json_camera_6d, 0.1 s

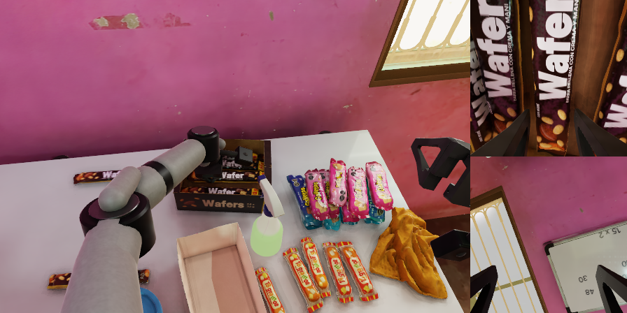R 291 -4 477, -14 -45 88, -94 -22 -26, 89. L -67 47 940, -1 53 85, 0 85 -53, 39. Camera 778, 0 -64 -77
{"right": {"position": [0.291, -0.004, 0.477], "rotation": [-0.306, 0.869, 0.390, -0.942, -0.217, -0.256], "gripper": 0.089}, "left": {"position": [-0.067, 0.047, 0.940], "rotation": [1.000, 0.007, 0.007, -0.002, 0.849, -0.529], "gripper": 0.039}}

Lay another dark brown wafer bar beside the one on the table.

{"right": {"position": [0.292, -0.003, 0.479], "rotation": [-0.306, 0.869, 0.390, -0.942, -0.217, -0.256], "gripper": 0.089}, "left": {"position": [-0.063, 0.052, 0.945], "rotation": [1.000, 0.007, -0.006, -0.009, 0.847, -0.531], "gripper": 0.034}}
